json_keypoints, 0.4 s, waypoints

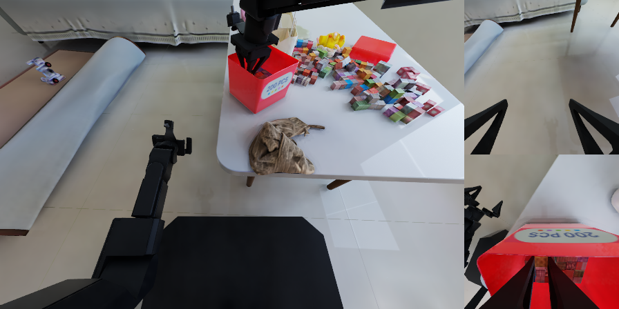R 640 -19 72, 8 9 -99, 58 -82 -3, 19. L 602 270 -195, 84 7 -53, -1 -99 -15, 99. Base. Camera 220 24 320, 51 1 -86, 0 -100 -1
{"right": {"points": [630.9, -30.2, 191.4, 628.7, -3.3, 72.9, 651.1, -35.0, 71.7]}, "left": {"points": [500.5, 261.2, -131.0, 601.6, 211.3, -203.3, 602.2, 328.8, -185.9]}, "base": [0.0, 0.0, 0.000]}

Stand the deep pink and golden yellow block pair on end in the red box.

{"right": {"points": [630.9, -31.2, 178.4, 630.6, -6.6, 59.8, 649.6, -33.5, 58.7]}, "left": {"points": [500.5, 261.1, -131.0, 601.6, 211.2, -203.3, 602.2, 328.7, -185.9]}}
